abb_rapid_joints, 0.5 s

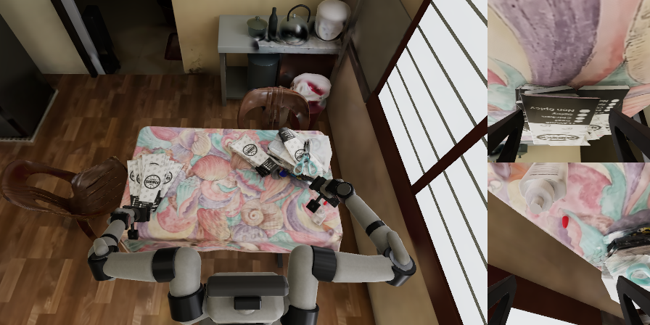R joints -31 83 -32 -117 -39 -18 -68, 445 -366 194, 23 -23 -94, 71 71 0, 89. L joints -35 69 -58 -74 -106 -15 8, 432 468 47, 54 -1 -84, 4 100 1, 73. Camera -117 24 1318, 54 -3 -84, -1 -100 2
T_ROB_R: MoveAbsJ [-31.0,83.0,-31.9,-117.0,-39.1,-18.0,-67.7], vmax, fine, tool0;
T_ROB_R: g_MoveTo 89.3;
T_ROB_L: MoveAbsJ [-34.6,68.9,-58.1,-73.8,-106.3,-15.2,7.8], vmax, fine, tool0;
T_ROB_L: g_MoveTo 73.3;

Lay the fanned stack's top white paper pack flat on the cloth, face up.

T_ROB_R: g_MoveTo 89.8;
T_ROB_L: MoveAbsJ [-34.3,68.3,-58.2,-73.0,-106.8,-15.2,7.7], vmax, fine, tool0;
T_ROB_L: g_MoveTo 47.3;
